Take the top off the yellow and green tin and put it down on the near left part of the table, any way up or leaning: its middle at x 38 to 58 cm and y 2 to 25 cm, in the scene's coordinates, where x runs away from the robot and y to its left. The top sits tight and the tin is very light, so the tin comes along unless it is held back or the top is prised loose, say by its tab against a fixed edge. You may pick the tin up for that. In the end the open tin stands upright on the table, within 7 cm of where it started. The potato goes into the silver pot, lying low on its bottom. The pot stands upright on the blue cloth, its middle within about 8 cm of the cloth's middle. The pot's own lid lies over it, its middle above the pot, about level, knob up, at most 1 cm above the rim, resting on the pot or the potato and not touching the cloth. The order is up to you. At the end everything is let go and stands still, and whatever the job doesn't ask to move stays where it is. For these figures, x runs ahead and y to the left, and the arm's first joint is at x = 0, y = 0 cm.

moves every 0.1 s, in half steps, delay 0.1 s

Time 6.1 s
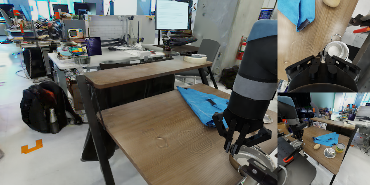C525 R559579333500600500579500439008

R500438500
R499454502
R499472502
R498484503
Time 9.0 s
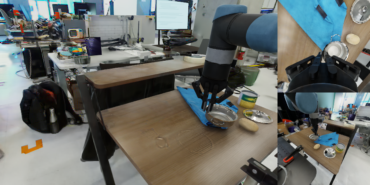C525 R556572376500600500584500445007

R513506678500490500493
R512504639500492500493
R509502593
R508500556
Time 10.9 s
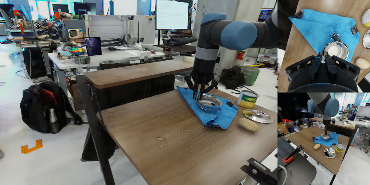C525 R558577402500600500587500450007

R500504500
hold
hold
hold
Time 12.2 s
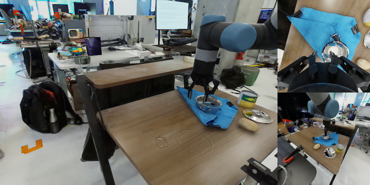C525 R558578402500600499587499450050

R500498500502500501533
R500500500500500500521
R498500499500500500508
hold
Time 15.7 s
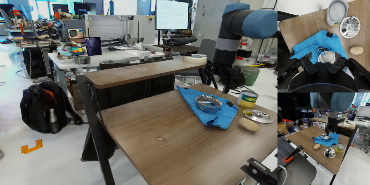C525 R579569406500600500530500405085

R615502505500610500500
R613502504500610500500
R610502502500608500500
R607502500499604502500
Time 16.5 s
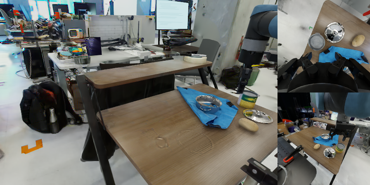C525 R604569408500600500446500416085

R563502492500562500500
R551502493500550500500
R538502494500536500500
R525502495500524500500
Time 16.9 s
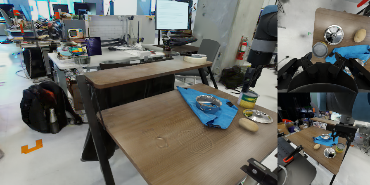C525 R612569407500600500425500433085

R515502496498514499500
R509502497498508499500
R507502497
R505502496
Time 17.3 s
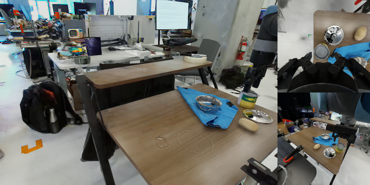C525 R614569407500600500420500439085

R504502498
hold
hold
hold
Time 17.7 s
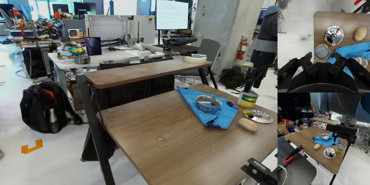C525 R614569407500600500420500440085

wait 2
R500508500500494500500
R501526503500478500500
R503548507500460500500
R503568509500446500500
R505578511500440500500
R503570509500446500500
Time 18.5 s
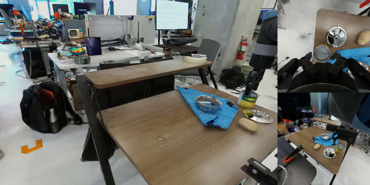C525 R615573407500600500429500430085

R502550508500462500500
R501532506500476500500
R501518506500486500500
R499510504500494500500
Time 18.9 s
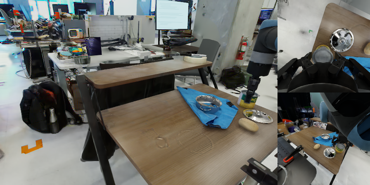C525 R615580408500600500442500418085

R501506503
R501504503
hold
hold
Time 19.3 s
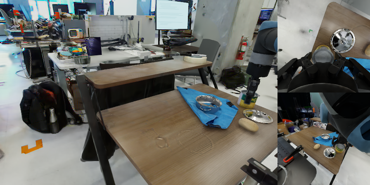C525 R615581408500600500444500417085

hold
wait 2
R500498500500500500460
R500498500500500500460
R500498500500500500460
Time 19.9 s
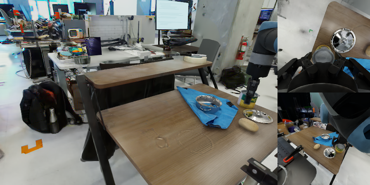C525 R615581408500600500444500417085

hold
R500498500500500500460
R500498500500500500460
R500498500500500500460
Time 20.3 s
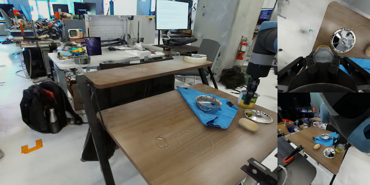C525 R615581408500600500444500417061

R500498500500500500460
R500488500
R500468500
R500456500
R500460500
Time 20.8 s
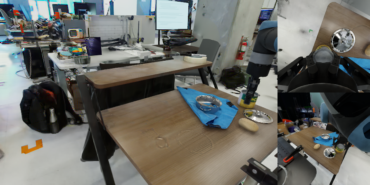C525 R615580408500600500444500417061

R500470500
R500480500
R500488500
R500494500
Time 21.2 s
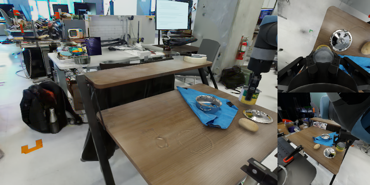C525 R615576408500600500444500417061

hold
hold
hold
R500504500
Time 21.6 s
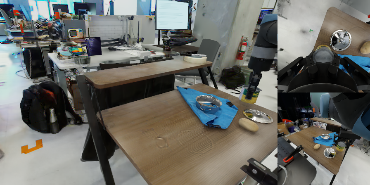C525 R615575408500600500444500417061

hold
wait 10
R502498501502506501490
R505500503502514501490
R508500506500524500490
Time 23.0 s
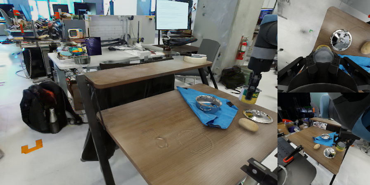C525 R615576408500600500444500417061

R512500508500534500490
R515500510499544502490
R517500514499554502490
R519500515500562500490
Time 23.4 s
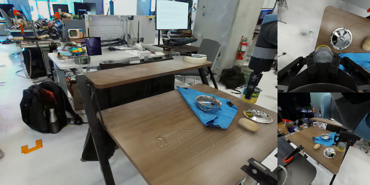C525 R616575409500600500434500425061

R522500517500570500490
R524500518500578500490
R528500519500584500490
R530502520500588500490
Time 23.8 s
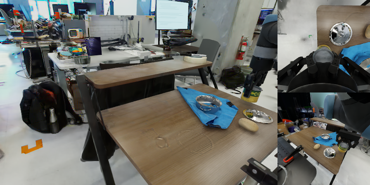C525 R619575411500600500415500447061

R531502521500592500490
R531502521500594500490
R534500521500596500490
R534500521499596502490
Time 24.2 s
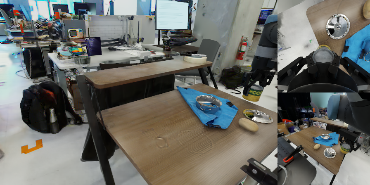C525 R623575414500600500402500482061

R534500521499596502490
R533500520499596502490
R533500520500594500490
R531500518500590500490
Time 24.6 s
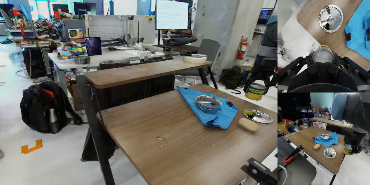C525 R627575417500600500402500522061

R529502517500586500490
R528502516500580500490
R527502513500574500490
R525500512500568500490
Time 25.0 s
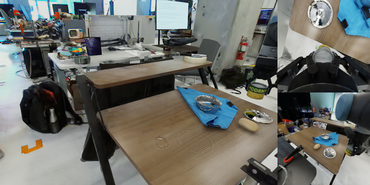C525 R630575419500600500417500555061

R522500510500560500490
R518500510500550500490
R514500507500540500490
R511502505499528502490
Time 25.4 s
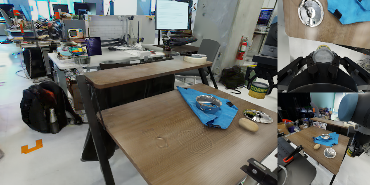C525 R633575421500600500434500575061

R508502503499518502490
R504502501499510502490
hold
hold
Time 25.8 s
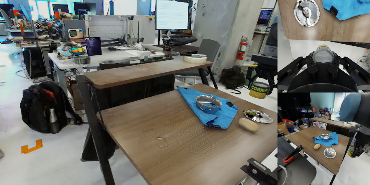C525 R634575421500600500441500581061

hold
hold
hold
R497536501
R494602498
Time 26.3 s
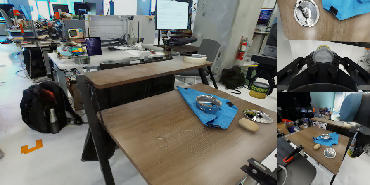C525 R634576421500600500442500581061

R493636496
R493620496
R493586496
R494548498
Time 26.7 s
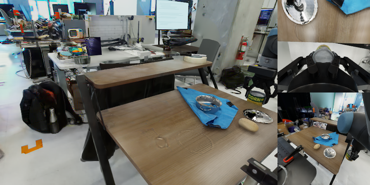C525 R634588421499600500442500581061

R496524499
R497508501
hold
R499492502
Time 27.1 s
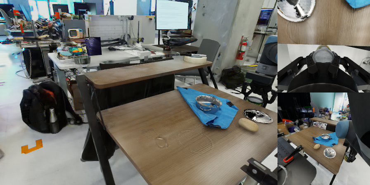C525 R633594420500600500442500581061

R500490500
R500490500
R502490501
R502492501
R502494501
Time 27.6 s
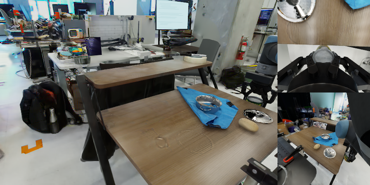C525 R633594420499600500441500581061

hold
hold
hold
hold
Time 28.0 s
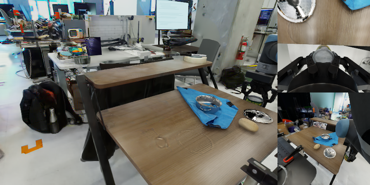C525 R633593420500600500441500581061

hold
R495502497
R490502493
R488502492
R488500492
R488500492
R490504493
R493508496
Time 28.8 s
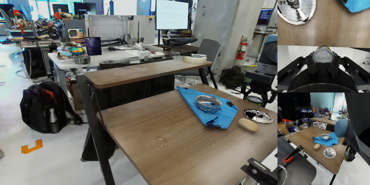C525 R632593420500600500441500581061

R495510497
R497514498
R497516498
R497520498
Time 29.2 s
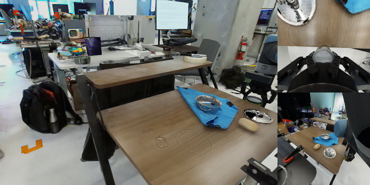C525 R632593420500600500441500581061

R495518497
R497518498
R497518498
R497516498
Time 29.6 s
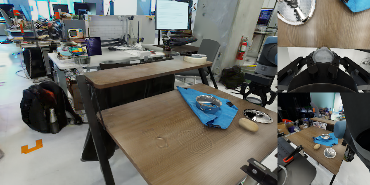C525 R632594419500600500441500581061

R497516498
R497516498
R497516498
R497516498
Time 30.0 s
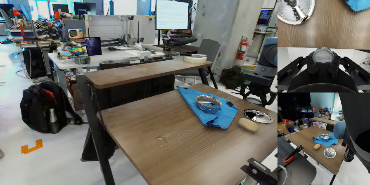C525 R632595419500600500441500581061

R497518498
R498518496
R498520496
R496520495
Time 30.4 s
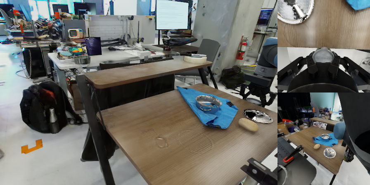C525 R632596420500600501441499581061

R496520495
R496520495
R496520495
R496518495
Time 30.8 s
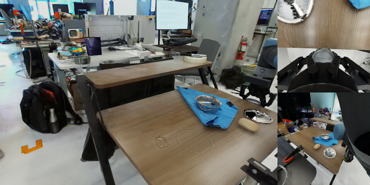C525 R632597420500600501441499581061

R497516498
R497512498
R497510498
R497510498
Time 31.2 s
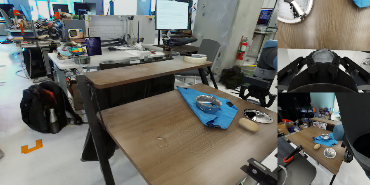C525 R632598419500600500441500581061

R497508498
R497508498
R497506498
R498506499
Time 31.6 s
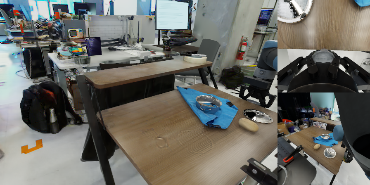C525 R632598419500600500441500581061

R498504499
R497504498
R497504498
R498504496
R498502496
R498502496
R498502496
R498502496
R498502496
R507454504
R522362515
R528314516
R525330517
R519374511
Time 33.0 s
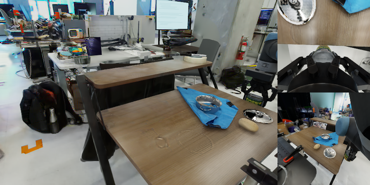C525 R633588420500600499441500581061

R513424506
R509458504
R507474504
R505482503
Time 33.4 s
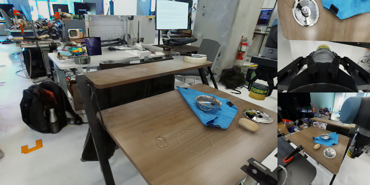C525 R634577421500600499441500581061

R505488503
R503492502
hold
hold
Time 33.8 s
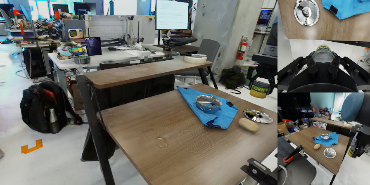C525 R635575422500600500441500581061

hold
R498504499
R498504499
R498504499
R498504499
R498504499
R498504499
R498504499
R453506480
R374506439
R334506417
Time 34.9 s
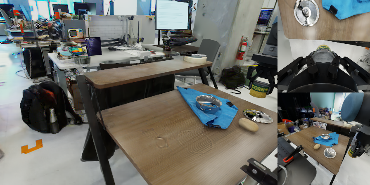C525 R634575421500600500441500581061

R355502426
R397498445
R442496468
R471494485
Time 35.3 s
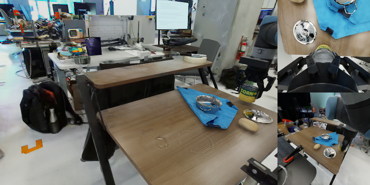C525 R617576413500600499441500581061

R489494495
R501494503
R508496506
R512498508
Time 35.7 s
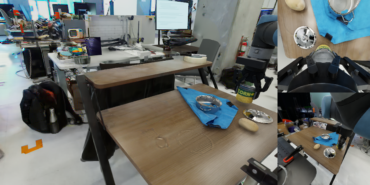C525 R613576410500600500441500581061

R512500508
R510500507
R508502503
R504504501
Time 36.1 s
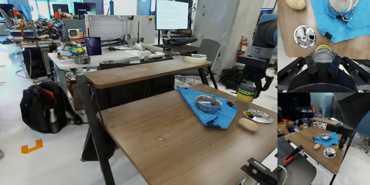C525 R614575411500600500441500581061

R501506498
R499506497
R499504497
hold
